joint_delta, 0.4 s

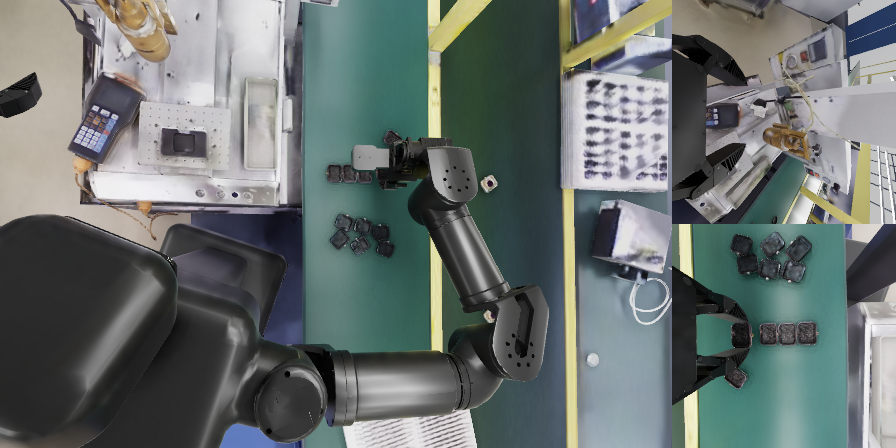R joints 94 -107 -80 -110 4 18 73, 416 -351 45, 0 0 -100, 94 34 0, 45. L joints 20 36 67 -150 133 87 55, 311 332 239, 82 -13 -56, -16 -99 1, 94. Camera 193 -141 850, 7 -17 -98, 33 -93 18

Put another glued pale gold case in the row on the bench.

R510496506508503500488455
